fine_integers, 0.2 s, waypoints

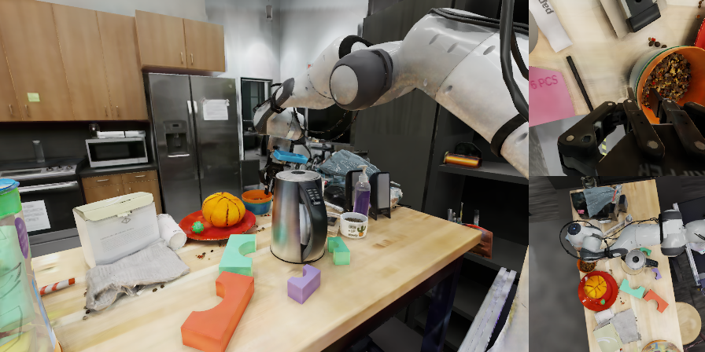R 746 -118 71, 4 24 -97, 17 95 25, 25. Camera 58 457 370, 76 -61 -25, -63 -78 -2
74591,-11849,7075,2684,30845,3846,2540

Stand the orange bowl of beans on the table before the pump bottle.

74428,-11693,7279,2690,30880,3864,2583
